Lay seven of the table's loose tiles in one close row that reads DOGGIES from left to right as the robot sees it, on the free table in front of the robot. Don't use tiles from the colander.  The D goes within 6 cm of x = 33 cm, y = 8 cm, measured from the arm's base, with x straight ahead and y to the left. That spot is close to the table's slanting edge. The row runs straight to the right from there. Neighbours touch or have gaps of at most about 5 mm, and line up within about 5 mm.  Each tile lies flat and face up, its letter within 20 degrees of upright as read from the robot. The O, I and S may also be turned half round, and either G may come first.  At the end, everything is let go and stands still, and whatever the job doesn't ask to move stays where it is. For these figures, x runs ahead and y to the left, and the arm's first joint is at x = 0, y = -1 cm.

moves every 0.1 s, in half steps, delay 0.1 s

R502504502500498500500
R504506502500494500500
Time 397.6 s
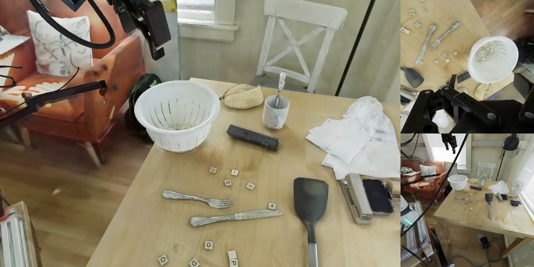C543 R473555366505596526439482577088e371496281

R515522507498478500500
R523538512496462500500
R539570519492438501500
R556594528490420501500
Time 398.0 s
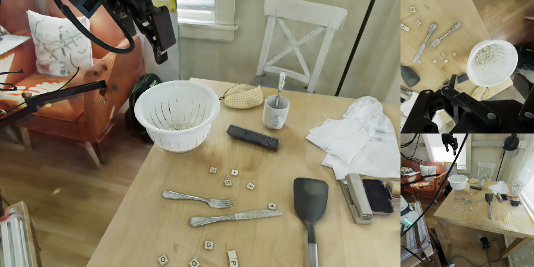C543 R474559366502597525431483571088e374495283

R569620535488408499500
R579636539488400497500
R583646540489398493500
R585650540489396491500
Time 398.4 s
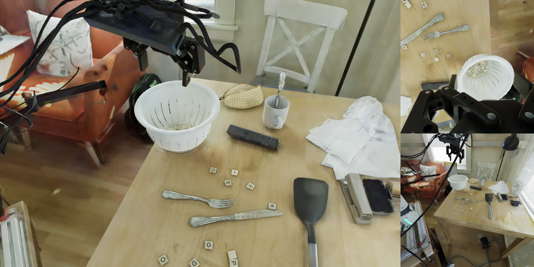C543 R481576369492598518407486535088e387495291

R585650538489394489500
R583648538491394489500
R585648538493394486500
R585648538495394486500
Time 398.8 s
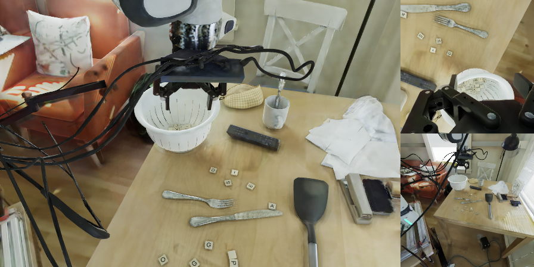C543 R491600374489599508402490484088e403499305

R585648540495394484500
R583648540497394484500
R581648541499396486500
R581646539501400486500
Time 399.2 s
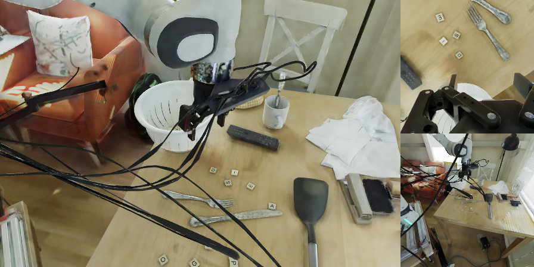C543 R500623378493600501423495437088e416507316

R572636533503414488500
R564624528503428490500
R548596523504452494500
R535572518504468496500
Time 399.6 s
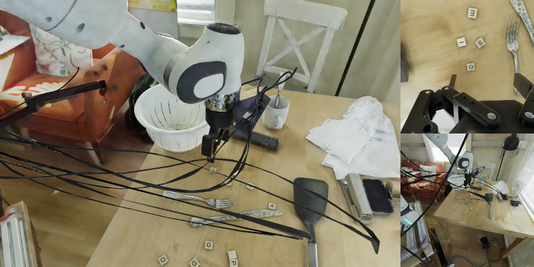C543 R508645382498600499454498411088e426516324

R525540514504482496500
R521518511504488496500
R517502509502492496500
R515496507502494498500
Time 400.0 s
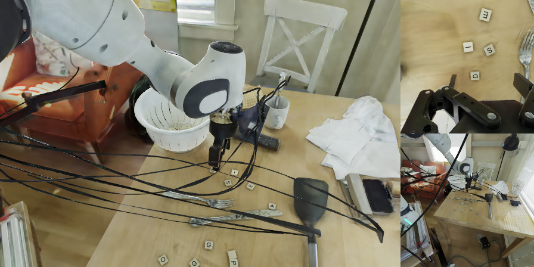C543 R510653383499600499462498407088e431521326

R513494507
R510496505
R508498505
R508498503
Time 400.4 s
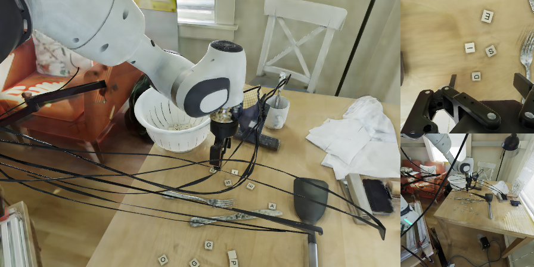C543 R511652384499600499463499407088e431522327

R506500504
R506500502
hold
hold
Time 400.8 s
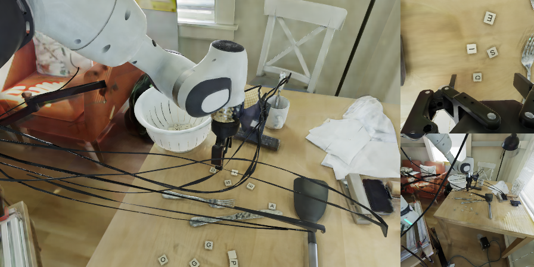C543 R512652384499600500464499407088e432522326

hold
hold
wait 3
R492506503500500500460
R486512505500500500460
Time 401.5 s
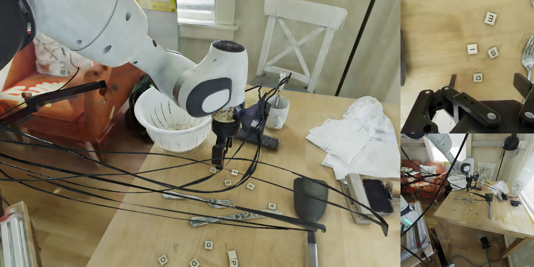C543 R512652384499600500464500407086e432522326

R475534510500498500460
R463556515500496498461
R467572512500498498471
R470580508500498498481
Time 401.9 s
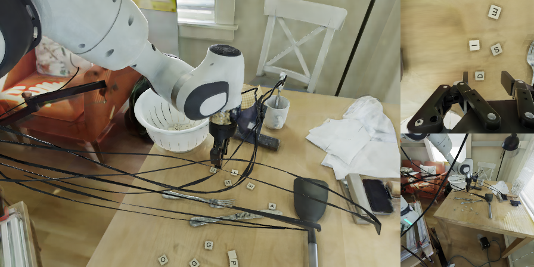C543 R510657386499600500466499406050e433524327

R482564503500502498491
R492544499
R496526498
R500512498
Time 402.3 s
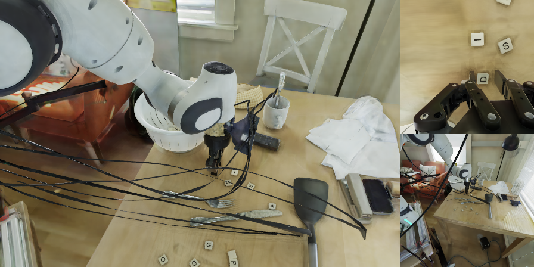C543 R507667387498600500468499405036e435528330

R500508500
R500506500
R500508500
R500508500
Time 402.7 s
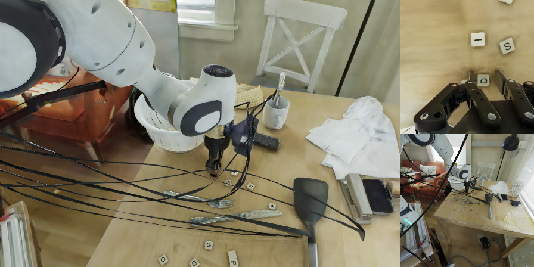C543 R507668387499600500468499405036e435529330

R500506500
hold
hold
hold
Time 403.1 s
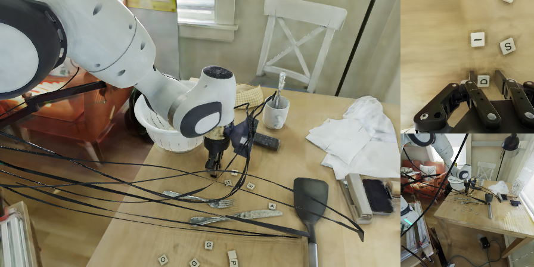C543 R507669386499600500468500405036e435529330

hold
hold
hold
hold
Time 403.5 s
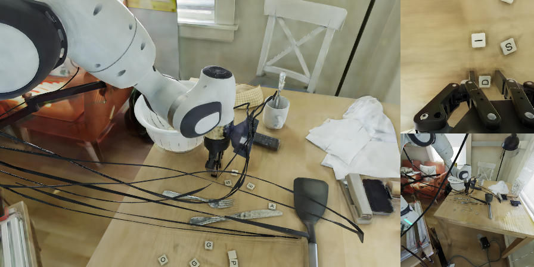C543 R507669387499600500466500406036e435529331

R498500496
R498500496
R498500496
R498500496
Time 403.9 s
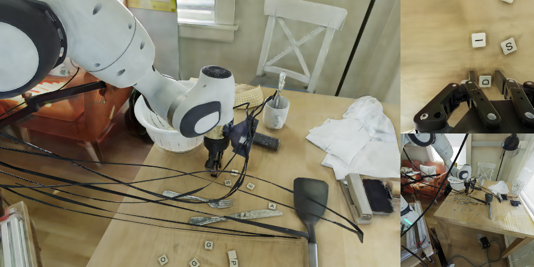C543 R507669387500600500466500406036e435529331

R498500496
R498500496500500500464
R498500496500500500464
R498500494500500500467
R494496494500500502477
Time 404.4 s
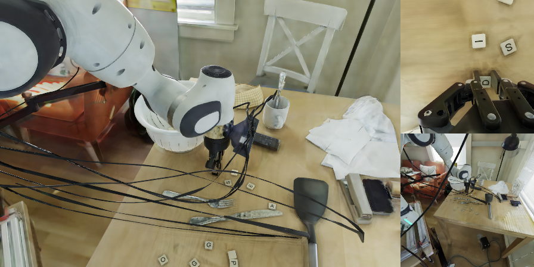C543 R507668387500600500466500406020e435529331

R494496496500500502483
R494496496500500502483
R494496496500500502483
R494496496
R494496496
R494496496
R494496496
R494492498
R496486498
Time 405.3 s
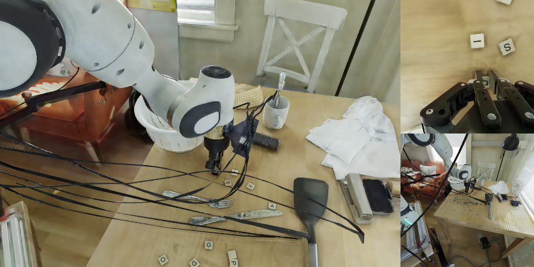C543 R507668386500600500466500406017e435529331

R500468494
R503448490
R493436462500508500490
R479430433500514502490
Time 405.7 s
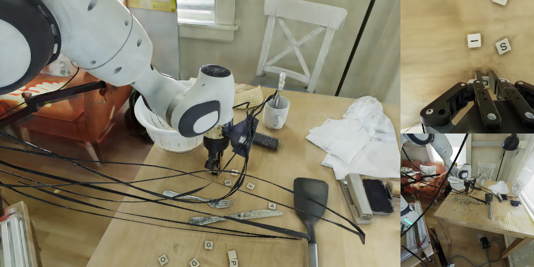C543 R507666385500600500465500406017e434526329

R438442410500528502490
R399456399500538502490
R361470407502546500490
R338476421504550500490
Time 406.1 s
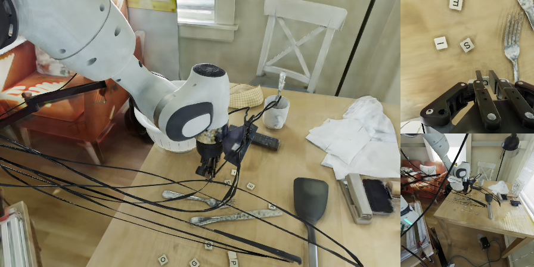C543 R500661373499600498453498412017e428518324

R325478432504552498490
R321476440504554498490
R332474443504552498490
R346474444506550496490
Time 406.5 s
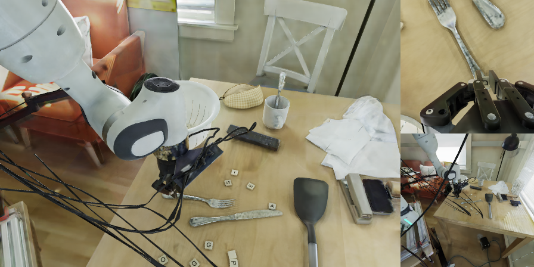C543 R474661361498600498432497426017e417508318

R374484450506544496490
R399496455506538496490
R434514468504528496490
R461528483504520496490
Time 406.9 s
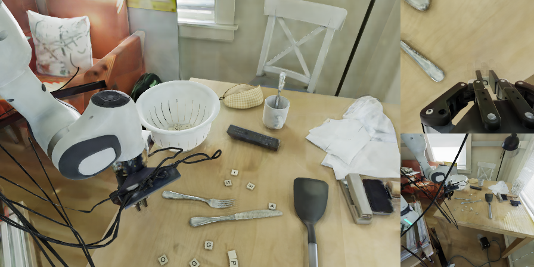C543 R453662352498600498418498442017e408502313

R488526497504514496490
R507522508504508498490
R517518515504506498490
R521516519
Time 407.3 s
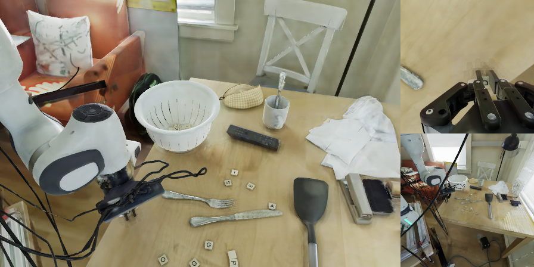C543 R447665348499600499415498448017e407502314

R521514521
R521512521
R522508523
R522506523
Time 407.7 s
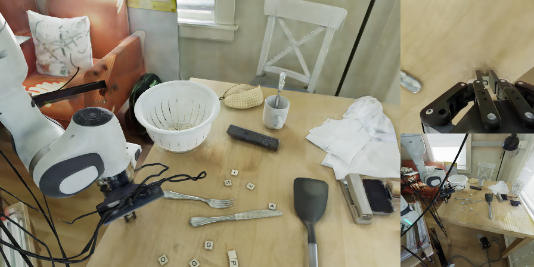C543 R447667348499600499414499448017e409503315

R524504522
R524504522
R524502522
R521504521
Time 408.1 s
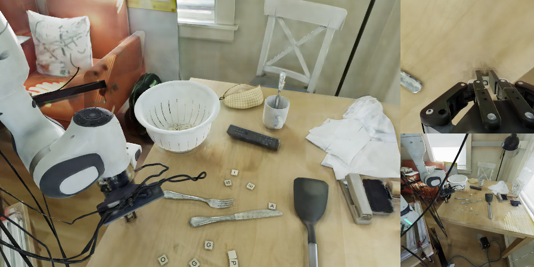C543 R447667349499600500414499449017e409503316

R517504515
R511504507
R504502502
hold
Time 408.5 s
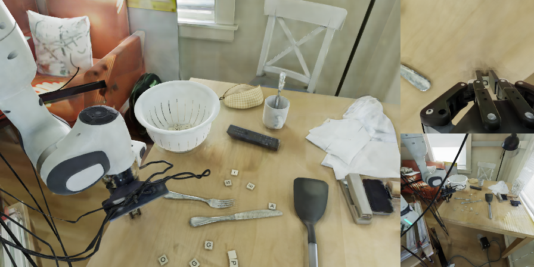C543 R450668351500600500414500450017e410504317

R498498496
R498498496
R498496498
R498496498
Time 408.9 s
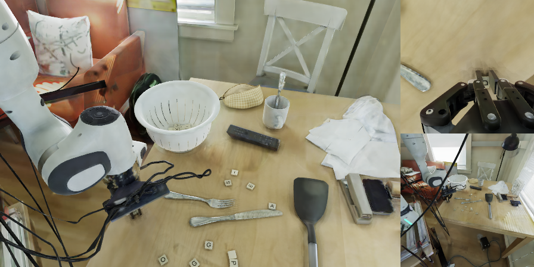C543 R450668351500600500414500449017e411504317

R498496498
R498496498
R498496498
R498496498
R498496498500500500517
R498494498500500500517
R498492498500500500517
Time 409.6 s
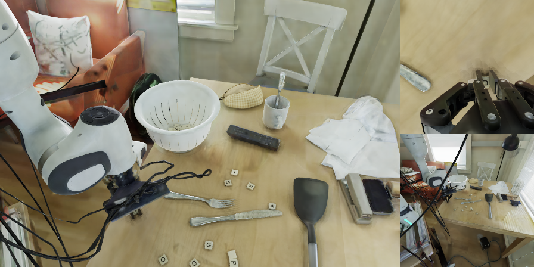C543 R450668351500600500414500449021e411504317

R498490498500500500509
R498476496
R498462496
R507458479498500500512
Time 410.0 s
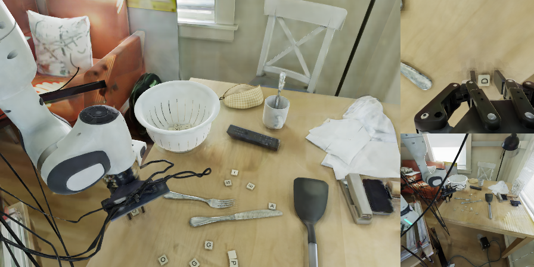C543 R450667351500600501414501449034e410504316

R517456463498500500512
R537468429498498500510
R555482402
R568494381
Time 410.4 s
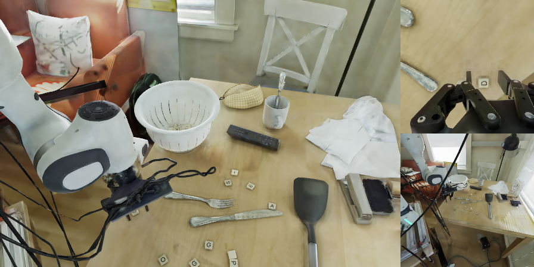C543 R454662347501600501414501449046e407501311

R573502373
R568504385
R561506402
R547506429
